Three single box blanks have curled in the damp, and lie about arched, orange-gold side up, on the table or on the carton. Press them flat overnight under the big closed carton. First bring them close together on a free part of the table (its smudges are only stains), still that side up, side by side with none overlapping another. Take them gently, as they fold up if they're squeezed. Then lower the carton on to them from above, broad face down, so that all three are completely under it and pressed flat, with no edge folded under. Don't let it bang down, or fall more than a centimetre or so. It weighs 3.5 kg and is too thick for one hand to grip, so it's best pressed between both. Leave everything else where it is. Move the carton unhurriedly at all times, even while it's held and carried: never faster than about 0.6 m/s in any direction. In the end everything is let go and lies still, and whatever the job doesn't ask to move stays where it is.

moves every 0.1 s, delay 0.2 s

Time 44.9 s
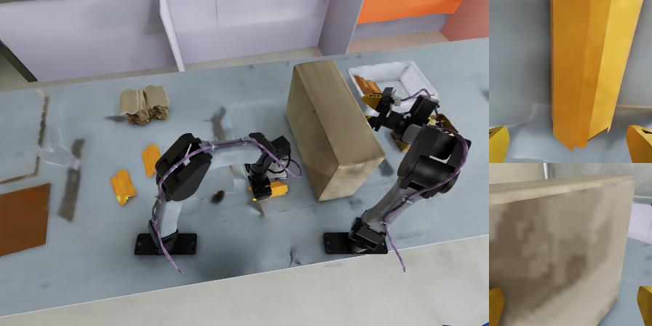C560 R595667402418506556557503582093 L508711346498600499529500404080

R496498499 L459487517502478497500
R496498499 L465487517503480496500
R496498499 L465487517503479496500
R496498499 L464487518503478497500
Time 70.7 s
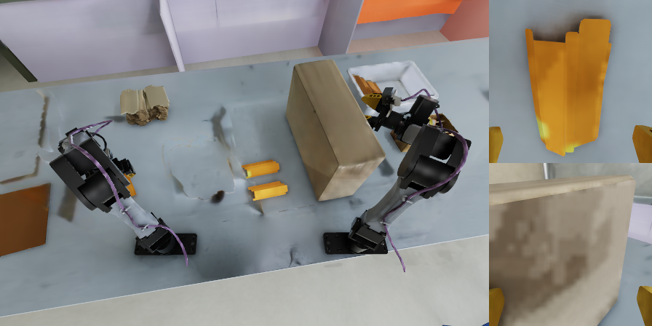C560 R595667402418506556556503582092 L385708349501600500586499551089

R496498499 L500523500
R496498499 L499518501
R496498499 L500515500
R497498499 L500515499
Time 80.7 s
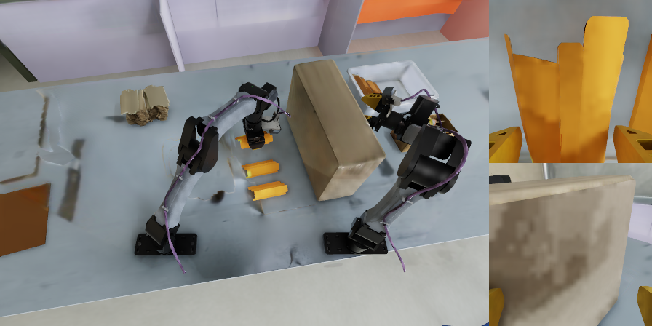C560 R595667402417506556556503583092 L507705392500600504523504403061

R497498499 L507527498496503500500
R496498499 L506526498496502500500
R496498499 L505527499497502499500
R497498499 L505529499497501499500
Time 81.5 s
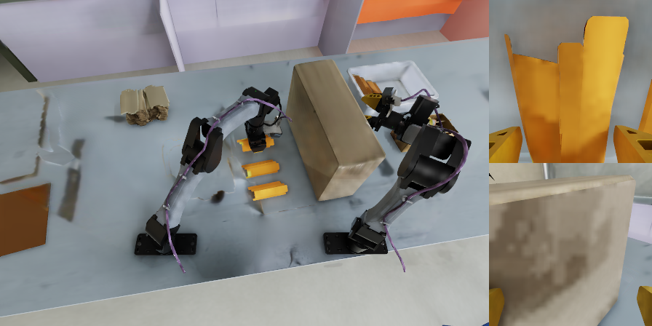C560 R595667402417506556556503583092 L509710392499600503520503402061

R497498499 L501530495495501501508
R497498499 L501529495495501501516
R496498499 L501528495495501501512
R496498499 L501528495495501501506
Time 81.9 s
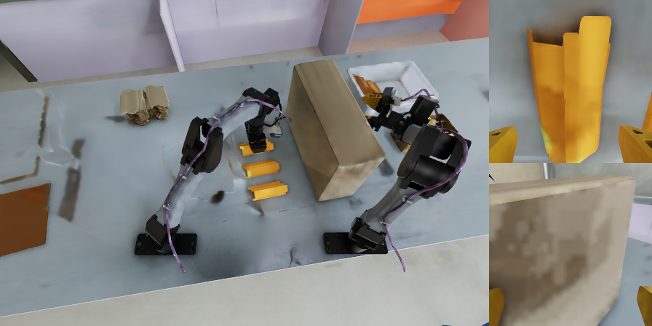C560 R595667402417506556556503583092 L509711393499600504520504402071

R496498499 L501528495495501501500
R497498499 L501525495495501501500
R497498499 L501516496496501500500
R496498499 L502505498
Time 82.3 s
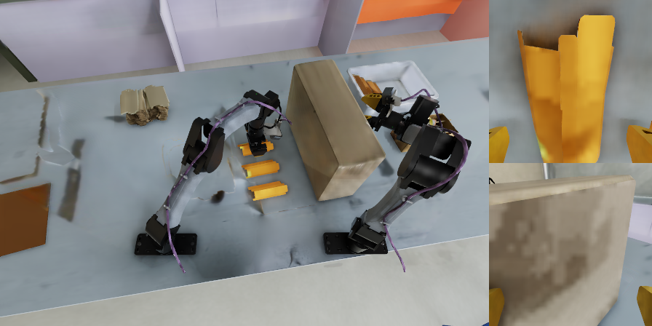C560 R595667402417506556556503583092 L509715392498600501520502402080

R496498499 L502498500
R496498499 L502498500
R497498499
R497498499
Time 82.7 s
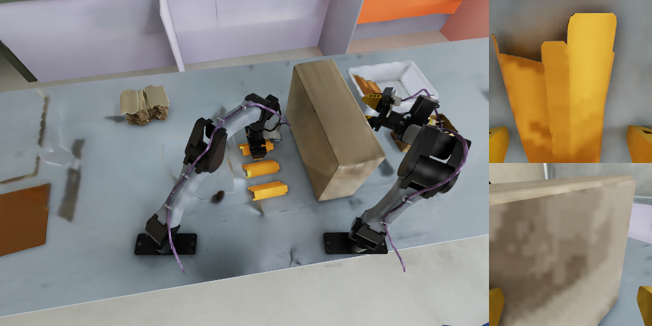C560 R595667402417506556556503583092 L509718391498600499519500402080

R496498499
R496498499
R496498499
R496498499
R497498499
R496498499
R496498499
R496498499
R496498499
R496498499
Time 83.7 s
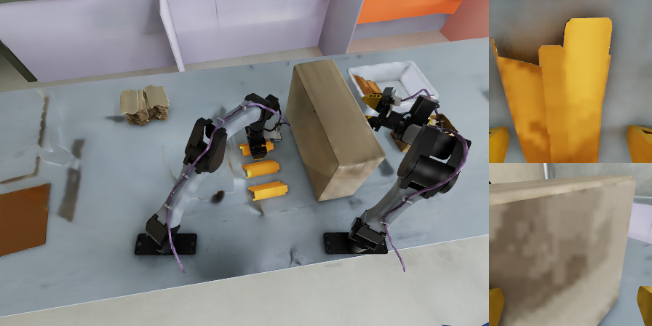C560 R595667402417506556556503583092 L509718391499600498519499402080

R496498499 L498499501
R497498499 L498499501
R497498499 L498485501
R496498499 L498471501
R496498499 L500457501502498497500
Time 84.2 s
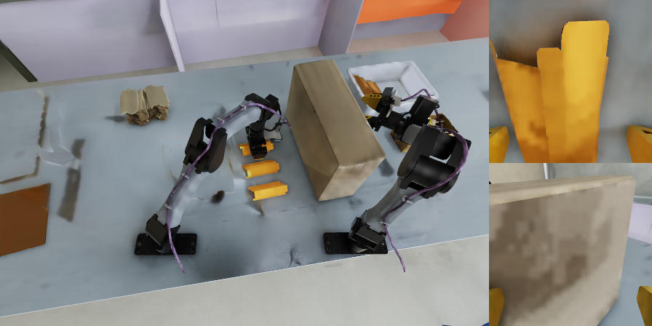C560 R595667402417506556556503583092 L509718391499600498519498402080

R496498499 L498453498502497495500
R497498499 L495461493500496495500
R496498499 L499449494504494489500
R496498499 L502439496507492483500
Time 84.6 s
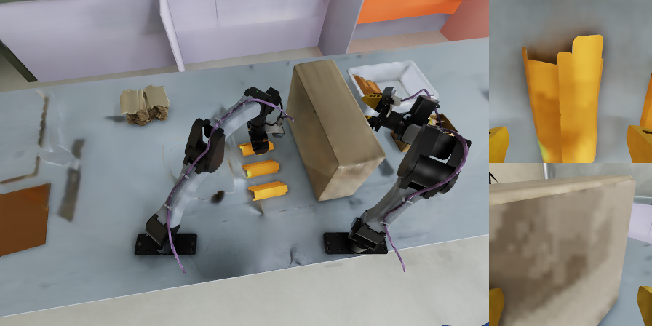C560 R595667402417506556556503583092 L511711392503600500519499402080

R496498499 L501448499507492485500
R496498499 L505447505509491482500
R496498499 L507450507508490480500
R496498499 L505463505506491484500
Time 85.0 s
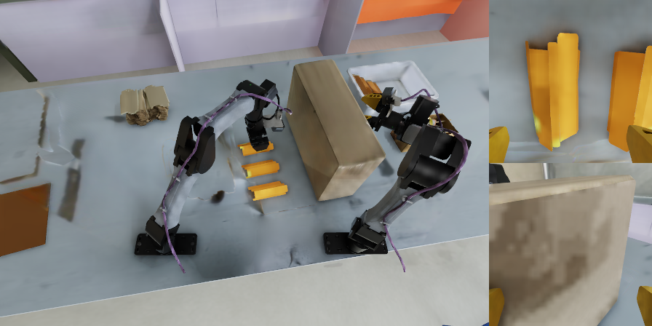C560 R595667402417506556556503583092 L512698389514599503522499402080

R496498499 L507455506507491481500
R497498499 L509448506509491478500
R497498499 L507454504508492481500
R497498499 L508447506509493479505
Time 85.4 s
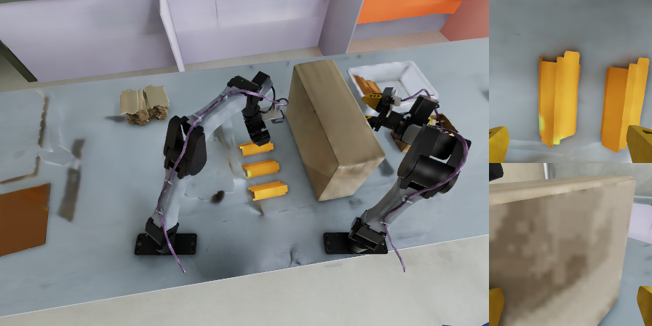C560 R595667402417506556556503583092 L513690389528596507528499404080

R497498499 L510443507510493477505
R497498499 L507453506508494480500
R497498499 L507448506508494478500
R497498499 L509443506509495476500
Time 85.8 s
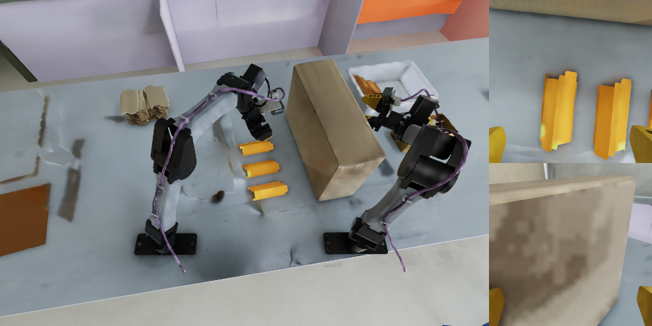C560 R595667402417506556556503583092 L516679389543589514532499405084

R497498499 L507449505508495479500
R497498499 L508443505509496478500
R497498499 L509439504510497476500
R496498499 L507446504509497479500
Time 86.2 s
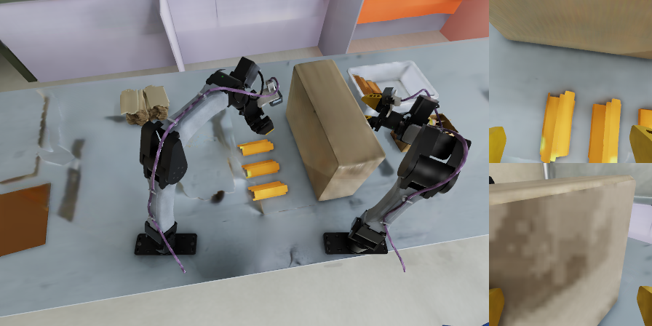C560 R595667402417506556556503583092 L518669390556580519534498406084

R497498499 L509442504509498477500
R497498499 L511438504510500475500
R496498499 L509448503509500478500
R497498499 L513447503510502477500
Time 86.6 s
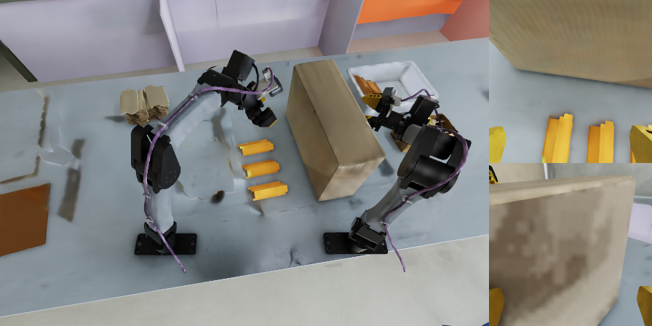C560 R595667402417506556556503583092 L520658390569569523534497406084

R496498499 L517446504511503475500
R492497497499497501500 L527447506511503477506
R488495495499495502500 L534449506510502480506
R487494494500494503500 L534453506509501484500
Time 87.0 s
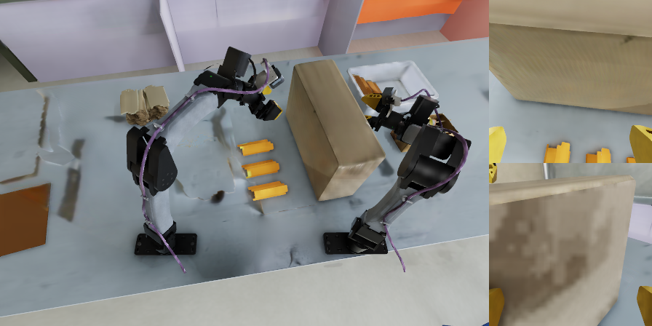C560 R595667402417506556556503583092 L525649391580555524531496405086

R483492493500492503500 L542465508507500488500
R480491491500491504500 L546481510504499492500
R477489490500489505500 L548493512502497495500
R477489490500489504500 L533495512502495496500
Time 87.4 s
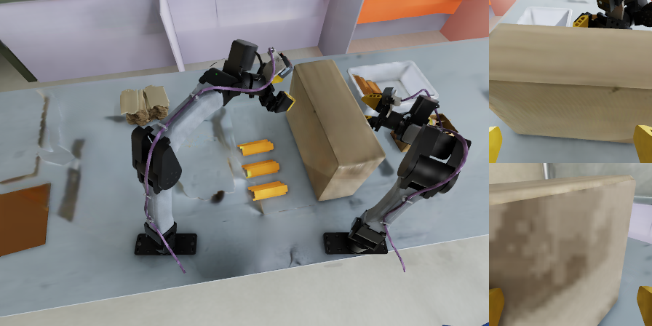C560 R595667402417506556556503583092 L535640392587543524527499404090

R475488490500489504500 L531496513503494496500
R472487490500489503500 L532494516503493496500
R471486490500489503500 L532491517504493495500
R467484491500489502500 L523494512503494497500
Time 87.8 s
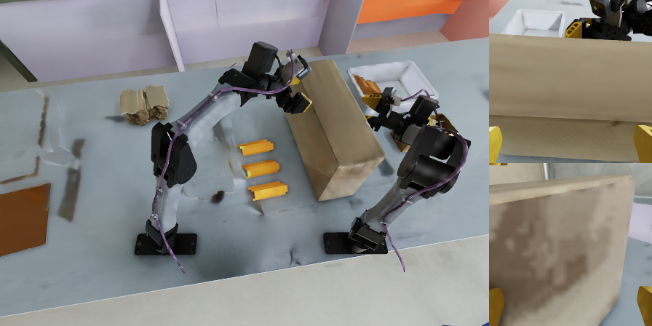C560 R595667402417505556556504583092 L547642394588543523526498403090

R465484492499489502500 L510495508502494498500
R463485493498489501500 L502490509502494497500
R463486495497490501500 L500489508502495497500
R472491496497492501500 L500489508502495497500
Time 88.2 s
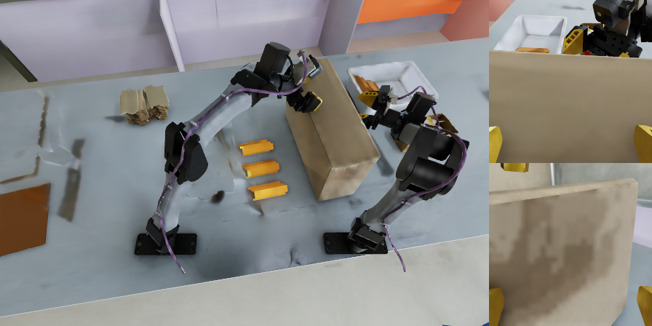C560 R590664401415505552552501585092 L554644396588542524527499404090

R477493497497495500500 L500489508502495497500
R483496499498497499500 L501489507502496497500
R486496502 L501489505503497497500
R488495503499500498500 L502491504503498497500
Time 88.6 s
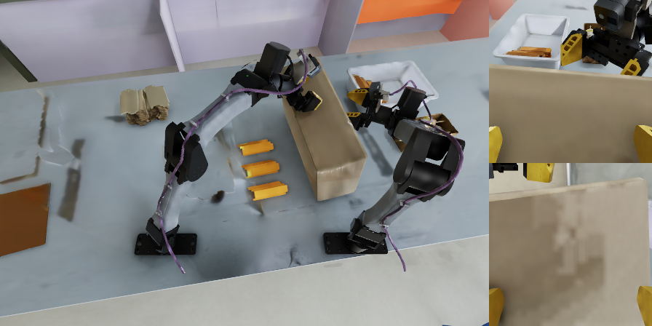C560 R581661399410504544544503590092 L554643396587542525529498404090

R490496505499500497500 L501495502
R493496505499501497500 L501497500
R497497507500503497500
R499497507500503497500 L500501498
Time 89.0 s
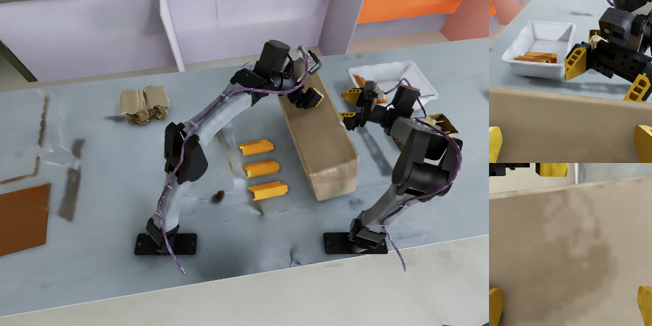C560 R576660398408504539539504592092 L554641398588539529531500405090

R499497508500504497500 L500502498
R501497508500504496500 L500502498
R503497508500505496500 L499503498
R505497509501506496500 L499502498
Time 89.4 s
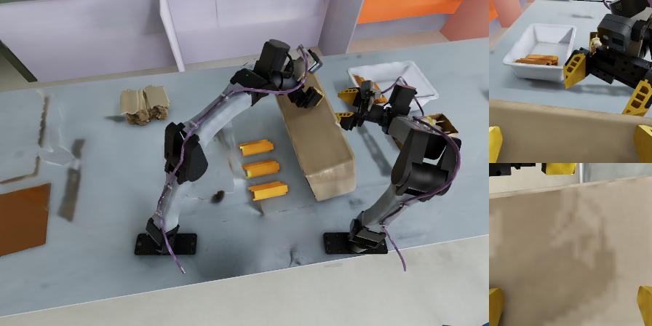C560 R574660398407504537537505593093 L554640398588538529531500405090

R507497509501506496500 L500502498
R508496510502506496500 L499499498
R508496510502506496500 L499498498
R508496510502506496500 L499498498
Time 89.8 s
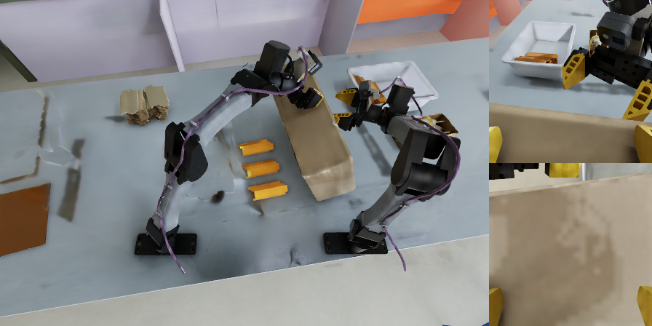C560 R573661397407505535536506593093 L554641398588539529531500405090

R508496510502506496500 L499497499
R507496508502506497500 L499496499
R506498505501504498500 L499496499
R504498503501503499500 L499497499
